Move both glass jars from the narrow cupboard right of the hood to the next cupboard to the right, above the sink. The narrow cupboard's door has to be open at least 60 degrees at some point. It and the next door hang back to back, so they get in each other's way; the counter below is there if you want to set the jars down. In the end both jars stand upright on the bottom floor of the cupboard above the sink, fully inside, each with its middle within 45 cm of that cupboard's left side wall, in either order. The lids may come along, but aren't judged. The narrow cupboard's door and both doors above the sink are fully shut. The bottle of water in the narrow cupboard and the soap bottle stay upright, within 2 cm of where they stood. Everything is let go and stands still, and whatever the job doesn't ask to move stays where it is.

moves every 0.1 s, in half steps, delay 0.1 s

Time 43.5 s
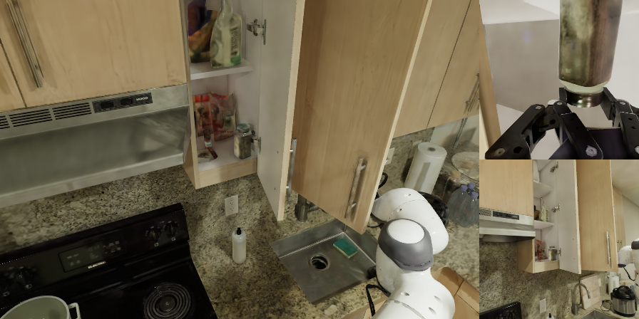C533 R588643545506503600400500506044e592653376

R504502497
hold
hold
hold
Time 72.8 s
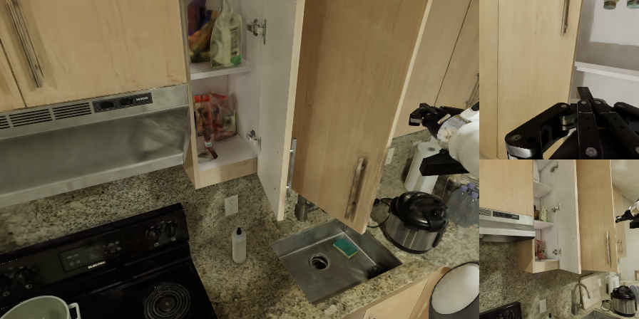C533 R617589443508511599401512506000e577592293

R424490354502514498500
R397492360504512497500
R382496366503510495500
R367508383505510495500
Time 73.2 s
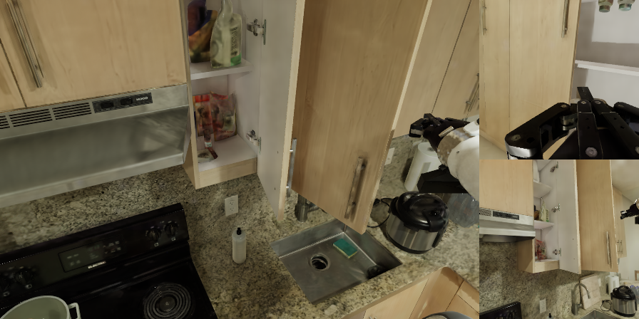C533 R606587422514512598401508513000e558593275

R358518397507510494500
R354534445507512494500
R358544487509516494500e403562420
R377550528511518496500
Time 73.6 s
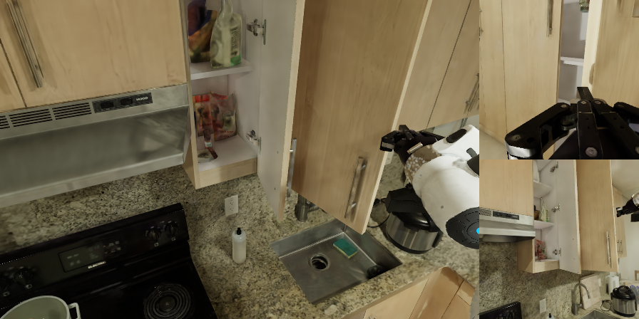C533 R585589413516510598401506515000e544598263

R396548550514516499500
R430542556513514503500
R452530555513510503500
R483514545513508501500e592510489
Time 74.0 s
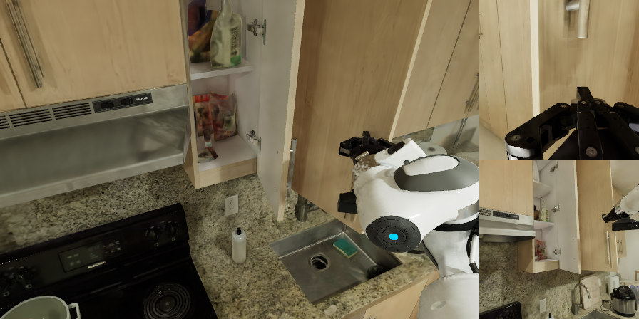C533 R573596421522507597402502521000e542601260

R508502539512508499500e592506499
R528498535510506498500
R536494535507504494500
R537490541504502491500
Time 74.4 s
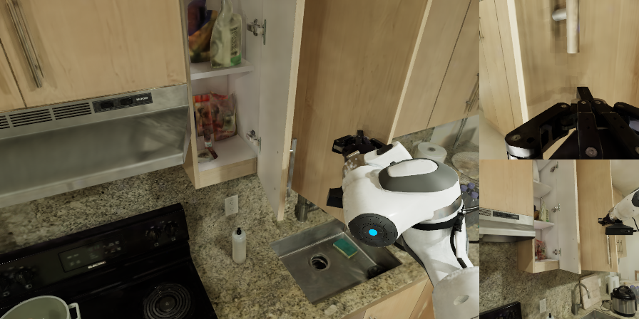C533 R575600429524504597403497525000e555600261

R537482547504502491500
R540480563506500491500
R542482575506498491500e579480565
R544482593504494491500
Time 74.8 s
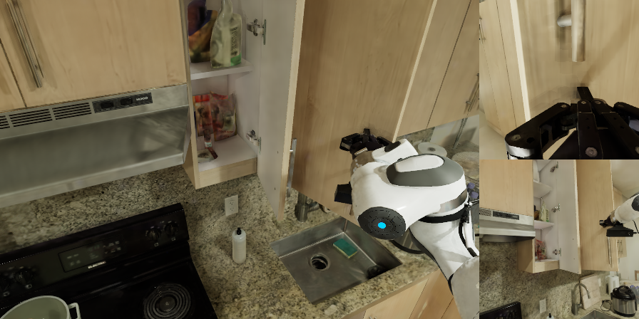C533 R580600434524504597403497524000e563598266

R545482605504492491500
R541478618504488491500
R539478629504486491500e598492625
R530476635504484491500e596500633
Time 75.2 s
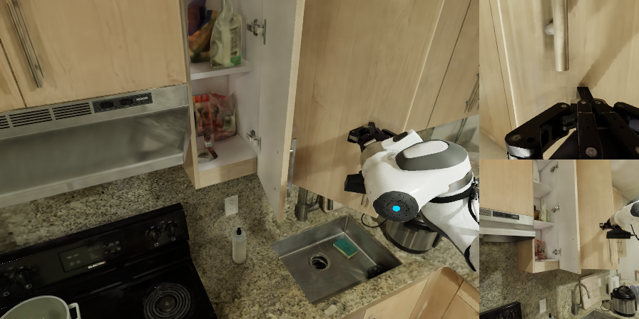C533 R588602450519505598402496519000e578596281

R523476636502482491500
R512476634502482489500
R505474632502480489500e562518640
R497472629501482487500e552524638
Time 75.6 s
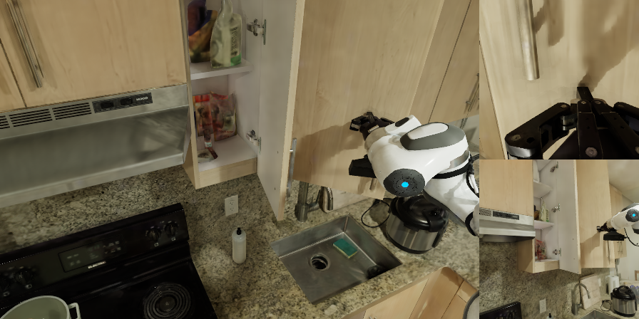C533 R592604467513506599401495513000e589597298

R490474629502480489500
R482476626504480491500
R475478626507478492500
R465478624509476494500
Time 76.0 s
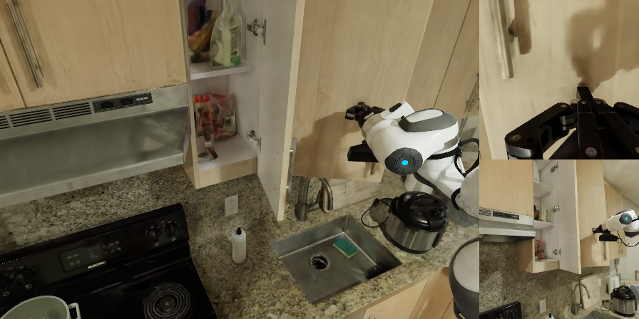C533 R591604485505507600400498505000e595600318

R457482624511472496500
R453486616514474497500e539590635
R453492608514476497500e533594628
R460500590512482499500
